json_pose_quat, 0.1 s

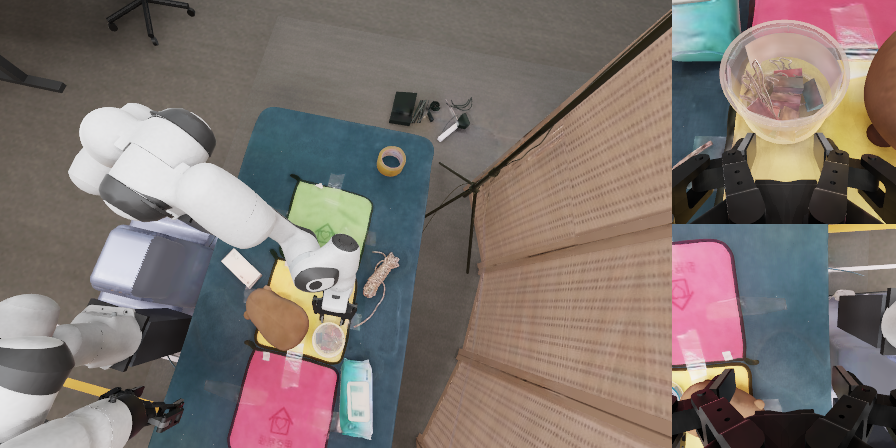R 325 -248 301, -1 0 -100, -100 -1 1, 85. L 633 -1 35, 7 -60 -80, -99 -11 0, 50. Camera 631 47 1010, -7 25 -97, 96 29 0
{"right": {"position": [0.325, -0.248, 0.301], "rotation": [0.002, 0.711, -0.703, -0.004], "gripper": 0.085}, "left": {"position": [0.633, -0.001, 0.035], "rotation": [0.211, 0.708, -0.631, 0.235], "gripper": 0.050}}

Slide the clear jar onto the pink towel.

{"left": {"position": [0.640, -0.044, 0.028], "rotation": [0.213, 0.675, -0.673, 0.214], "gripper": 0.051}}
